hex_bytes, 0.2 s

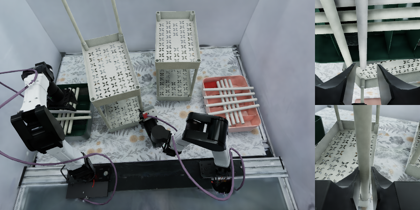R -92 802 430, -42 -6 90, 91 0 43, 15. L -417 789 447, -1 100 2, 1 -2 100, 34. Camera 929, -2 87 49, 100 2 0

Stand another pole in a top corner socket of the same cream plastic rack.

800800800800800800FFF8037FD8058008008009CD
